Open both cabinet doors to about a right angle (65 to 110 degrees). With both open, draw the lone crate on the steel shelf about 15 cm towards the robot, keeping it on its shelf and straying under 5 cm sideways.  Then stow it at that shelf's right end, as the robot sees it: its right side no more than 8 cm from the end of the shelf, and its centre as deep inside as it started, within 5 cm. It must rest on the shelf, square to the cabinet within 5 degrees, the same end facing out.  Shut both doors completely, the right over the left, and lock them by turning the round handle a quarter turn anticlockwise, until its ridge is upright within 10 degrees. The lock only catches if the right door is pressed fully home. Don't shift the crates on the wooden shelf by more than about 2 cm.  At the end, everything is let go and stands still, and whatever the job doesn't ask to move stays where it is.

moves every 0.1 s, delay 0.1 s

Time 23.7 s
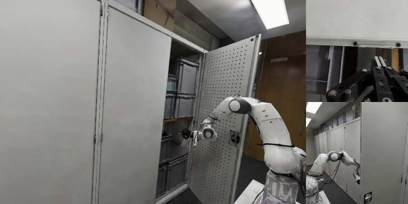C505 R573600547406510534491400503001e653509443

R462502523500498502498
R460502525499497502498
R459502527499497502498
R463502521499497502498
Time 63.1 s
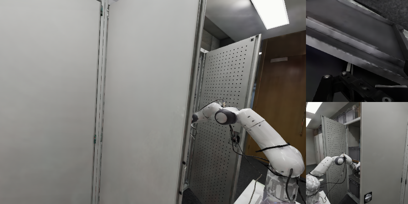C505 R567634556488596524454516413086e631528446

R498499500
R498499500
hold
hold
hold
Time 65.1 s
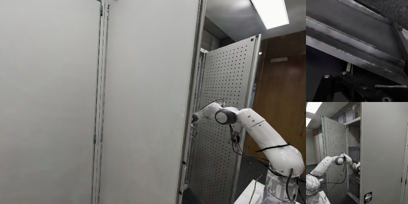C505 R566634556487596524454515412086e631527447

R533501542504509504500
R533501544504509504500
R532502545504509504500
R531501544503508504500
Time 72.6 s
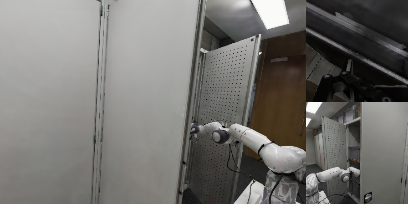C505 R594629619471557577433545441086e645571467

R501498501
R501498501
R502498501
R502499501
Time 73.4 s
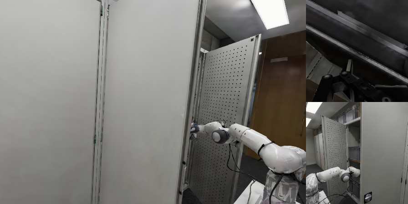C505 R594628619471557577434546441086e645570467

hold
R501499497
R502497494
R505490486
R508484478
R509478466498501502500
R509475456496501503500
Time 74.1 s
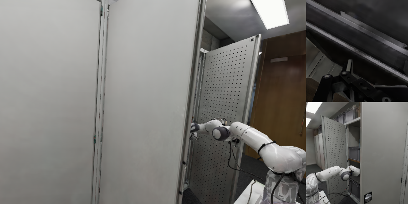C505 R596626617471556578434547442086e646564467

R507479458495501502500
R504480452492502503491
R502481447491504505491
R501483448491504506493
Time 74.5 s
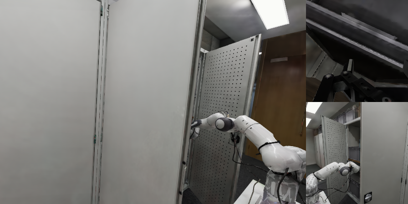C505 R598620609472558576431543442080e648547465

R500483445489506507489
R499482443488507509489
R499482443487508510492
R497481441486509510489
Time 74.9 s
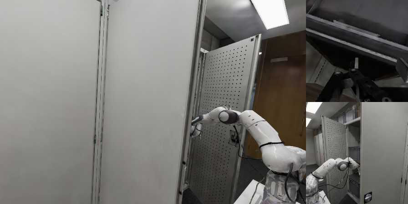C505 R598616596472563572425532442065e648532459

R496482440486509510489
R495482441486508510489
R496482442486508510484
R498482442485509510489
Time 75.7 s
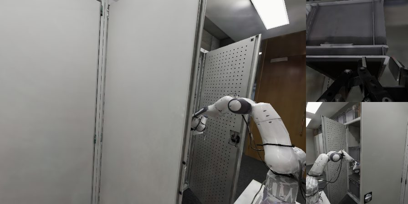C505 R597607568470574560413503452039e649508440

R495481445487509510486
R495481445487509510489
R495482446487508510492
R495481446487508510489
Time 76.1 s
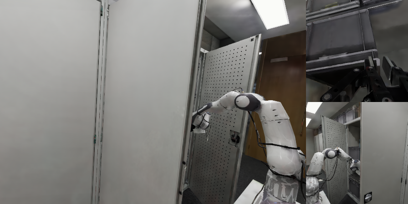C505 R596602554467578553409489460021e651500429

R495481447487508510489
R495482450488508509492
R496485461491506506500
R496488467492505505493
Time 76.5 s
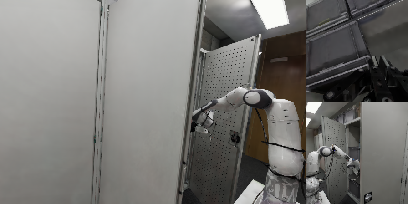C505 R596598541463581546408475470010e656494420

R496490472493504504493
R496491475494504503495
R496492479495503503500
R495492482496502502500
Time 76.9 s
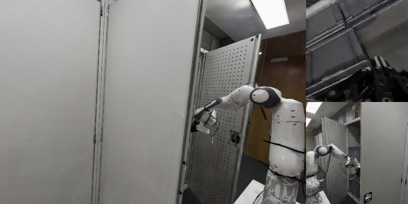C505 R596595533461582542408469476003e659491414

R495492485496502502500
R495493487497502502490
R495493488497501501497
R495493488497501501498
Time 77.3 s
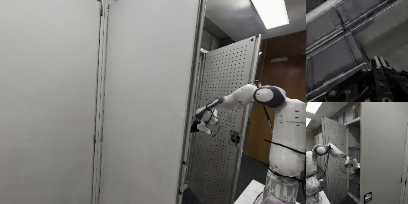C505 R596594529460582540409465479001e661490411

R494493489
R494494492
R495495495
R495496497
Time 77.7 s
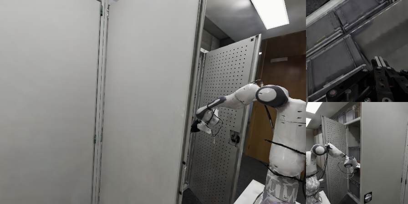C505 R595593527459583538409464481000e662489409

R495497498
R495497499
R495497499
R495497499
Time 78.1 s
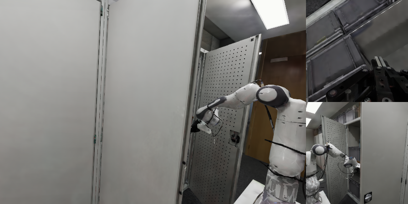C505 R595593526459583538409464481000e663489409

R496497500
R498498500
hold
hold
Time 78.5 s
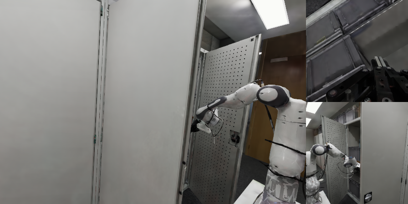C505 R594592526459583538409464481000e663489409

R497500499e499500500
R488500491499498500500e499500498
R475499478497496500500e499499495
R460498463496493500500e500498490
R448497446495490499500e501497486
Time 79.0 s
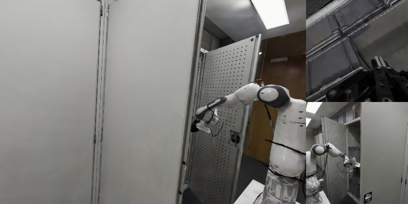C505 R590592522459584535409464479000e663489408

R439498429494488498500e503496482
R436499413493486496500e506496478
R438499399493485494500e509495476
R443500387494485493500e512495474
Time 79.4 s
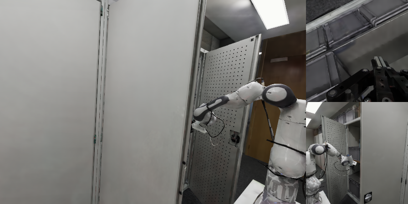C505 R571592502458587524411465470000e663488403

R451500378495485491500e516495473
R462501372497485489500e520496474
R474501370499485488500e523496475
R486501371502486488500e526497476
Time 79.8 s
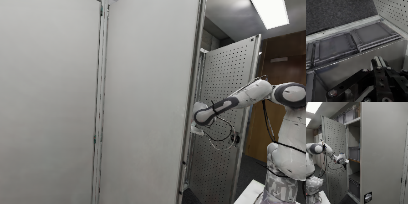C505 R554593464464593512414473456000e666487396

R498501376505486488500e529498479
R509500383508487489500e531499482
R517499392512489490500e533500485
R523497403514490493500e534501489
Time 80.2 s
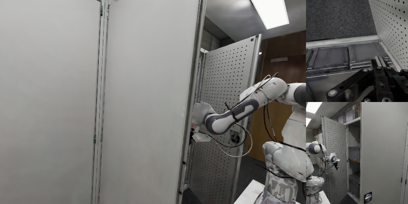C505 R551593426476596513419487443000e673486391

R527495414516491496500e534502493
R529493425518492499500e534502497
R529491435518493502500e533503500
R527489443518493505500e532504502
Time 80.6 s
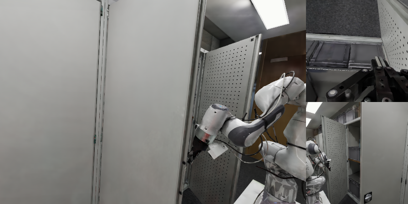C505 R558592400479594528424503435000e682487389

R524487451517493507500e529504505
R521486458515494509500e527504506
R518485464513494510500e524504507
R516486470511495510500e521504507
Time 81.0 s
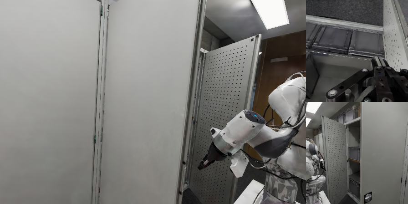C505 R565588385471586542428509431000e690488391

R513488475509495509500e517504507
R510491480507496507500e513503505
R508495485505497505500e509502503
R505499490503497502500e505501500
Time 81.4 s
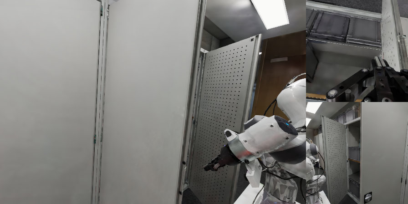C505 R568583379461578549429509430000e694489393

R504502493
R503503494
R502503494
R502503494
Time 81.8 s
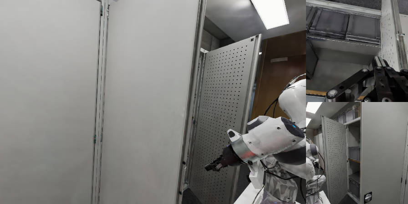C505 R568582378459577550429508430000e695489394

R502503494
R501503496
R500502498
hold
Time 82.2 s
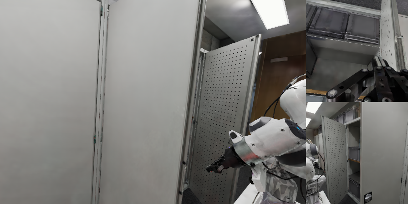C505 R569583377459576550431509429000e696489393

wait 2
R495500496500501501500
R491499493501502503500
R481497482505503508500
R470495473508504512500
R472496477507504510500
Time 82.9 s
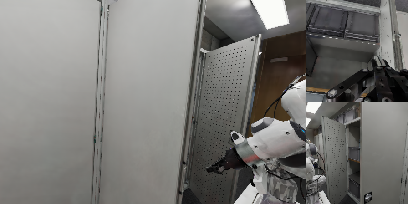C505 R568582374456573552430508429000e694489391

R467497474508505510500
R462495473509506512500
R459494471509506513500
R455495468509506514500
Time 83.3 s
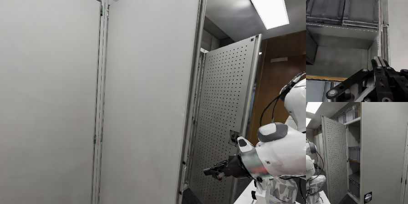C505 R561580367450563560427506432000e685487386

R452496468510506514500
R456497472508506513500
R452499483506505511500
R447500493505505509500
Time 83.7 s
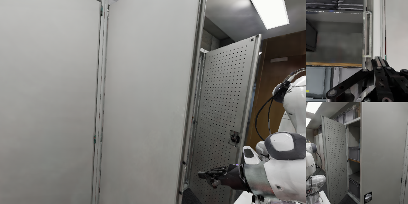C505 R551578360445549568423502436000e670487380

R454499500504504507500
R456500510503503505500
R458501518501502503500
R460500523501501503500
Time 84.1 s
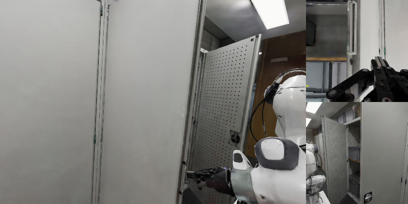C505 R539578361445543571421500438000e658489378

R464499528
R468501528
R480501525
R491501522
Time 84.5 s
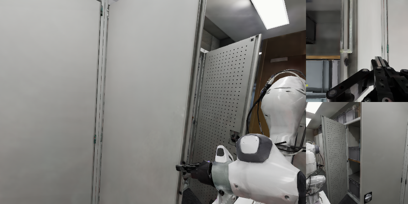C505 R531578370445541573420499440000e654490379

R501501519499499499500
R509500520498499498500
R515498524497501497500
R520496529496503496500
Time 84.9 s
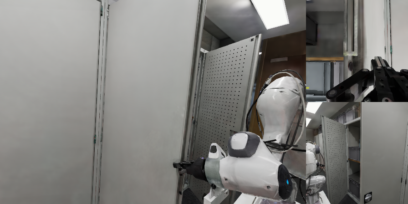C505 R530579376447543573419499441000e654490381

R525496535495506495500
R529496542494508495500
R530496547493510495500
R530496549492510494500
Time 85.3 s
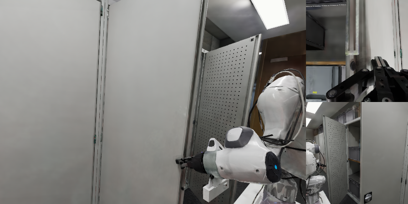C505 R536579385453548574415499447000e660488382

R524496539494507495500
R523497538493507496500
R523499537492507496500
R521500535492507496500
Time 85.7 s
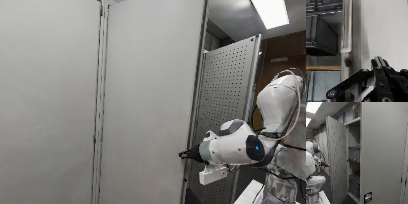C505 R542578398463554576410500457000e666487384

R521499538491508496500
R520499540491508496500
R519499540491508497500
R518499541491508497500
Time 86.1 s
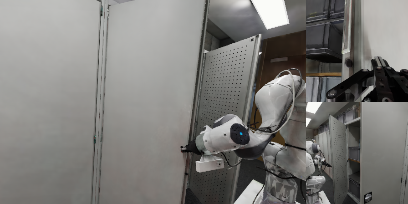C505 R548578409473561575406500466000e670487386

R518500543490508497500
R517500543491508497500
R516500545491509499500
R515500546492509500500
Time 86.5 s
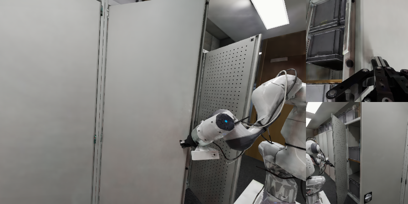C505 R552578422482567572403500476000e673486388

R513501543492508501500
R511501543493507502500
R510501543493507503500
R508501541493507503500
